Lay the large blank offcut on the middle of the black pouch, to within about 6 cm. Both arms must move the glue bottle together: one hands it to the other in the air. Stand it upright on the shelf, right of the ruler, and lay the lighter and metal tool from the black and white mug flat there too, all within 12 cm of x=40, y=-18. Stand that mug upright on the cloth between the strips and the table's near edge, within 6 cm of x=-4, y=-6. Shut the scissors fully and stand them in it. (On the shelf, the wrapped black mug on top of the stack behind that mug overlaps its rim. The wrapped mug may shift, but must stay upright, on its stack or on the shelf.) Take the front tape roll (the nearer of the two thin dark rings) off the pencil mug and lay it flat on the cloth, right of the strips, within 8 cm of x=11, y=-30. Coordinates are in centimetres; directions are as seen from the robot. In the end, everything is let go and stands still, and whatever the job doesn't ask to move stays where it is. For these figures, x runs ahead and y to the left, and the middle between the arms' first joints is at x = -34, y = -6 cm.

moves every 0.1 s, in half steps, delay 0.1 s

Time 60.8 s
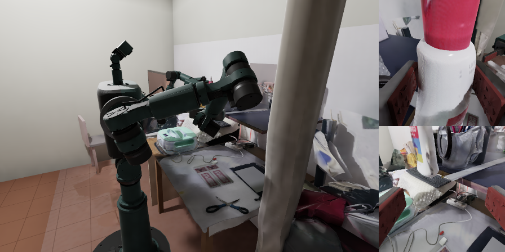C520 R525563495531507595595500469067e527509376 L530547528563522426424500435040e450596585

R489476517515502495500 L509492439500536500490
R495490507508500497500 L506492459497526501490
L503494475497516501490
L501496487500506500490
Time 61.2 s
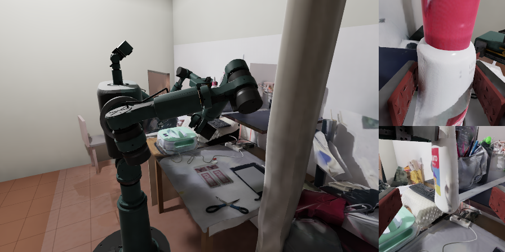C520 R523560498531500595595500469070e529513381 L532546518547522414412499452040e454590582

L499498497
hold
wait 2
R506500511
R513500522
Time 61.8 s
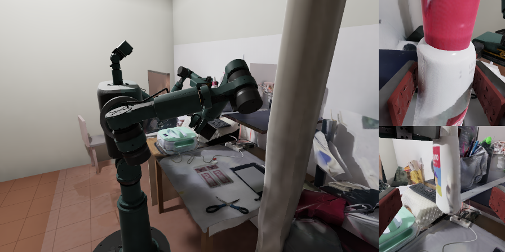C520 R524560498531500595595499469070e529513382 L532546518546523414412499452040e455589582

R521498543
R530500560
R525500562
R519500559
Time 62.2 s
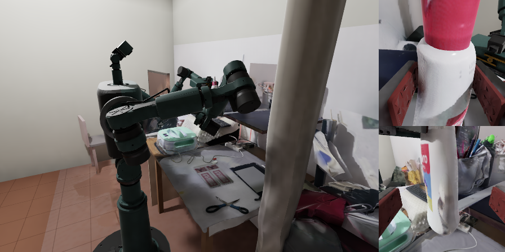C520 R529560510531500595595499469070e529514388 L532546518546523414412499452040e455589582

R515500554
R512500546
R509500532
R506500517
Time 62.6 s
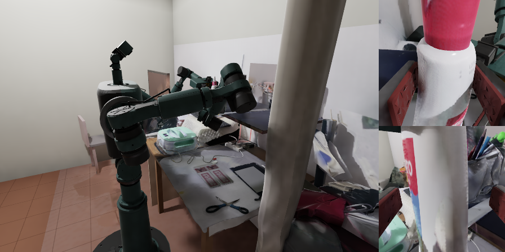C520 R532560519531500595595499469070e528516394 L532546518546523414412499452040e455589582

R501500507499500502460
R499502502499500502460
R500500500500500500460
R500498500500500500460
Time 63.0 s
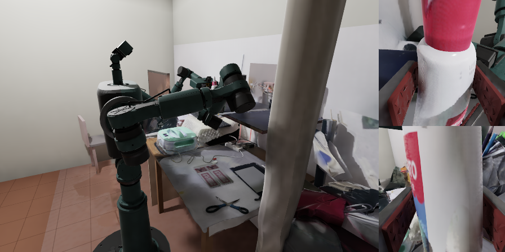C520 R531560521530500595595500470043e528516396 L532546518547523414412499452040e455589582

R500498500500500500460
R500500500500500500460
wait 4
L500500500500500500523
L501500498500500500523
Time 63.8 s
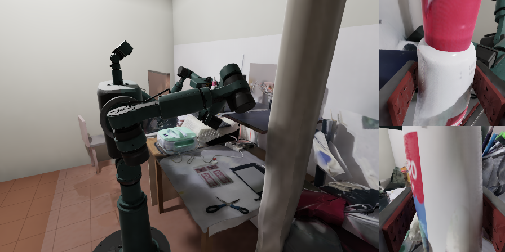C520 R531561521530501595595500470043e528516396 L532546518546522414412499452045e455589582

L501500498500500500518
hold
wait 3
R508500490 L492496514
R516500481 L487494527
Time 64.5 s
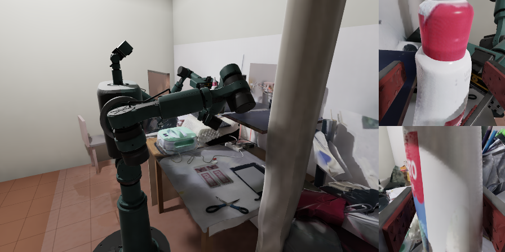C520 R532561520530501595595500470043e529517394 L531545518546522414412499453062e454589583

R538500464500502500490 L474488554
R555500449500504500490 L462484579
R584498452500514500490 L467492597500496500500
R607496459500524500490 L474500606500492500500
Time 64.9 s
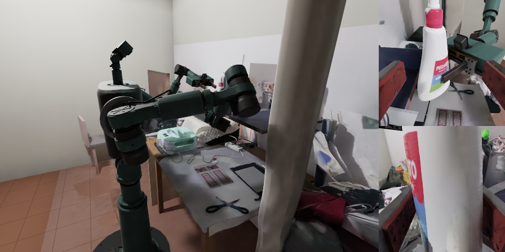C520 R544561511535501594594500465043e530517386 L525543534547522414413499451062e451588591

R617494465500528500490 L483506612500488500500
R620496469500528500490 L489512614500486500500
R622498471500528500490 L491514613500486500500
R623498474500530500490 L491516613500486500500
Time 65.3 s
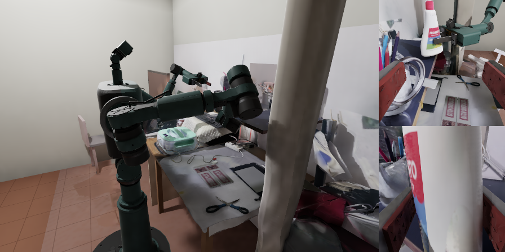C520 R571560504554501584584501446043e531517384 L521544559555521419418500443062e444589600

R621500478500530500490 L497522609500488500500
R620502481500528500490 L506526604500490500500
R621504484500528500490 L521536597500492500500
R623504485500530500490 L533548589
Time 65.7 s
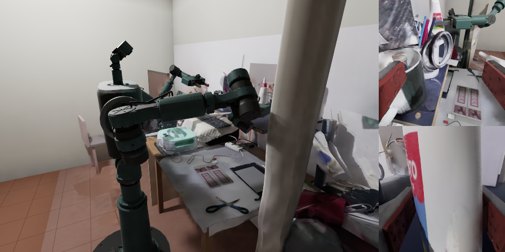C520 R598560499572501569569500428043e532521388 L523550582561521424422500437062e439588607

R593516490500522500490 L534546570
R565528494500514500490 L534540555
R536532497500506500490 L524528536
R511530500 L515516521
